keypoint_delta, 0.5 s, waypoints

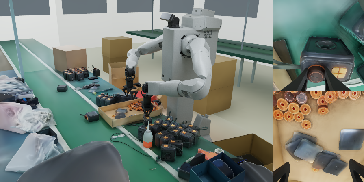R -53 756 1931, 0 100 1, 58 0 -82, 89. L 77 798 1678, 0 100 0, 27 0 -96, 25. Camera 902, 0 34 94, 100 0 0

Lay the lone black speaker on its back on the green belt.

R500500500498500503503500496 L501491501505499490499499511
